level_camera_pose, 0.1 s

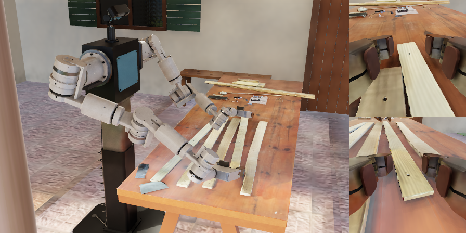R 293 867 1642, 49 34 80, 85 3 -52, 72. L 479 860 2401, 41 34 84, 89 4 -45, 76. Camera 888, 0 34 94, 100 0 0
R573717660549534580585503448072 L620715850541534584589504455076

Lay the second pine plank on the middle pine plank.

R573717661549534580585503448068 L620716850541534584589504455080
